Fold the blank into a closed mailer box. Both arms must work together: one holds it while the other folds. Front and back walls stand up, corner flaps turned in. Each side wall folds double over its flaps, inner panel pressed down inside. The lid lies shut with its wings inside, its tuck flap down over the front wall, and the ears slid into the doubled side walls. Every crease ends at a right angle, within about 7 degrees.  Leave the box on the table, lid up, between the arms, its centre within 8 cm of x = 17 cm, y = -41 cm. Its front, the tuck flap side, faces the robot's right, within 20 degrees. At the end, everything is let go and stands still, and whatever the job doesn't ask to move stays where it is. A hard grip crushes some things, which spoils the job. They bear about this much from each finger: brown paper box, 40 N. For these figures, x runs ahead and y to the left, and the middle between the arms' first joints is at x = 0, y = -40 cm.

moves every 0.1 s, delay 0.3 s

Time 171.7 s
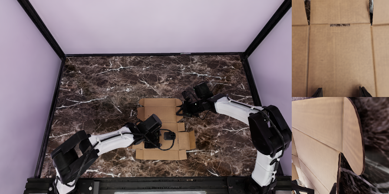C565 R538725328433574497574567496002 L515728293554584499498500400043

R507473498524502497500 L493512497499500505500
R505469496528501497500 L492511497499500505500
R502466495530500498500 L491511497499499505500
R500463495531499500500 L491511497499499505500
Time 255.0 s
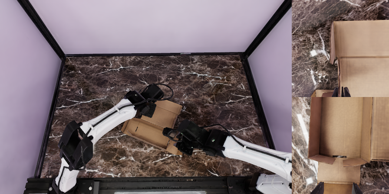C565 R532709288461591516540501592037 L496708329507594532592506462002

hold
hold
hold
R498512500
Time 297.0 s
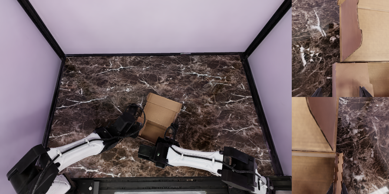C565 R526720295526578557591499459008 L488715312542576550589477460044

L502515499
L500517497500499500495
L497519495499499501495
L494518495499499501491
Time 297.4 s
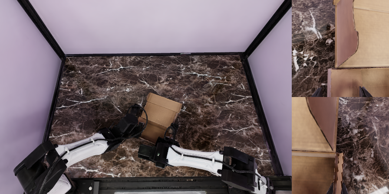C565 R526720295526578557591499459008 L490717313543574552589476461044

L493516496499500501494
L491513497499500501488
L490511498499500501491
L490509498499500501486
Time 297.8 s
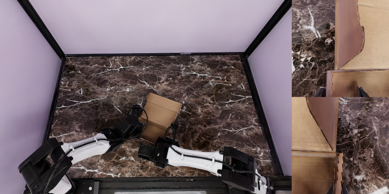C565 R526720295526578557591499459008 L490720313542574552589476461035

L491508497498501501491
L491507497501501507494
L492506497504501513500
L492505496506502519488
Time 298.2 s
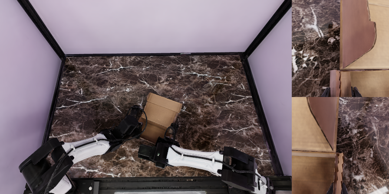C565 R526720294527578557591498459008 L489721314541574553590477463019

L492504497508501524488
L494503498506502520494
L495503498503501513500
L495503498501501507500
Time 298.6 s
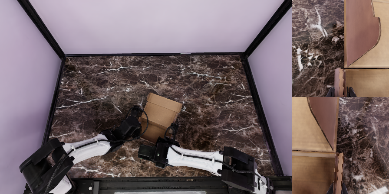C565 R526720294527578557591498459008 L487721314532575557592490462008

L495504498500501505500
L496504498500501504500
L497504498499501504500
L497503498499501504500
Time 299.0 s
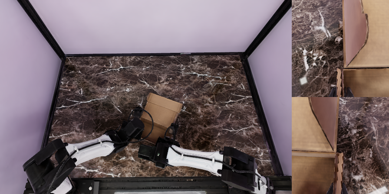C565 R526720294527578557591498459008 L487721314527576559592497461008

L498503498499501503500
L498503498
L498503498
L499503498
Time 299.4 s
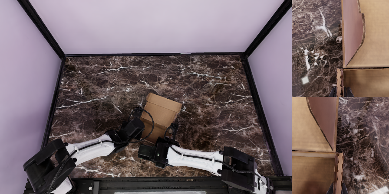C565 R526720294526578557591499459008 L487721314525576560592500461008

L499502498
L499502498
L499502498
L499502498
L499502498
L499502498
L499502498
L499502498
R501500500501500500517 L499502498
R501500500501500500517 L499502498
R501500500500500500513 L499502498
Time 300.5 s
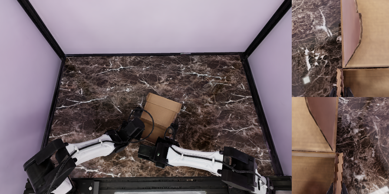C565 R525720294526578557591499459008 L487722314525576560592500461008

L499502498
L499502498
L499502498
L499502498
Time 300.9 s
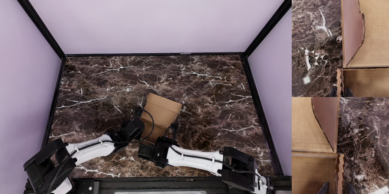C565 R526720294526578557591499459023 L487722314525576559592500460008

L499502498
R500493499500500503500 L499502498
R498485498500500506500 L499502499
R497478497499500509500 L499502499
R493474496499501511500
R496474499497500514509
R500477502496499516509
R504479504494498518506
R501477507494498520500
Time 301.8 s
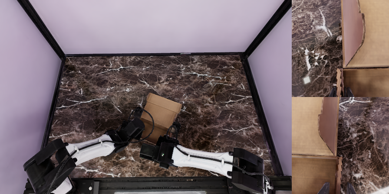C565 R525712294520579558591507459026 L487722314525576559592500460008

R497478516490497516500
R495481522486495512500
R495484526482493507500
R494483527480492506500
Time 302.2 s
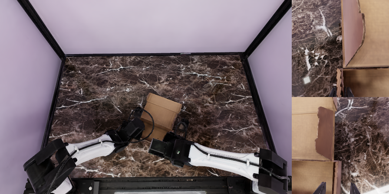C565 R530703296508583555589520458032 L487722314525576559592500460008

R493487523480492501500
R493498518479492496500
R495512514477492490500
R499521512475493486500
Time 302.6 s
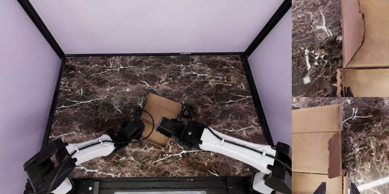C565 R531695308501590545587521456032 L487722314525576559592500460008

R501520503480493489500
R502514496486495493500
R504511490490496496500
R499508492493497498500
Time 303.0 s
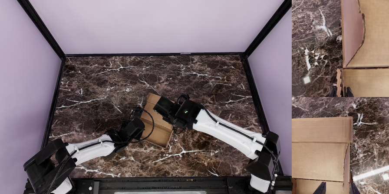C565 R529695316507595530590507456032 L487722314525576559592500460008

R495507495495497500500
R493507497496497501500
R493507498496498502500
R494507499497499501500
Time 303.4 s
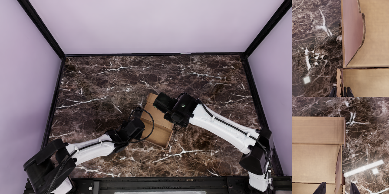C565 R532696314511596525590500457032 L487722314525576559592500460008

R496505500
R498502501
hold
hold
